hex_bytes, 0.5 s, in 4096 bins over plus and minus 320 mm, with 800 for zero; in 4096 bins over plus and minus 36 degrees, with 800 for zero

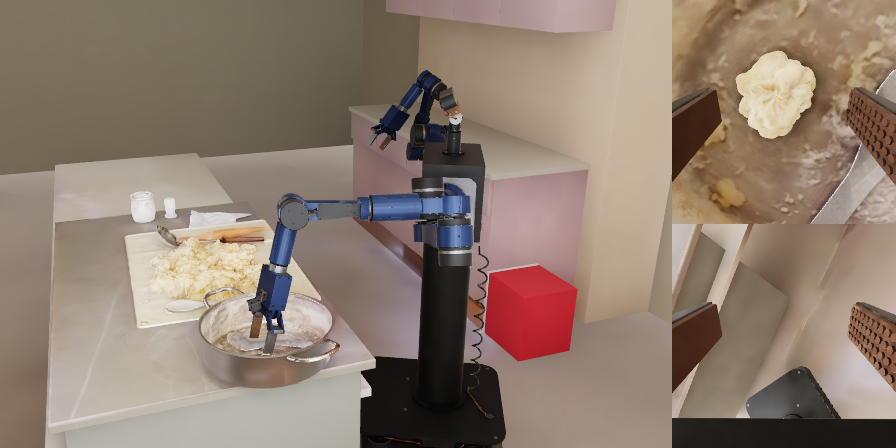R 152 644 2652, -56 83 6, 63 37 68, 75. L -172 799 1384, -23 96 -16, -47 4 88, 74. Base. Camera 863, 0 34 94, 100 0 0

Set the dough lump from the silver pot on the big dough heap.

8008008008008008000007EA7E98AB7EE82F7FF000800800800
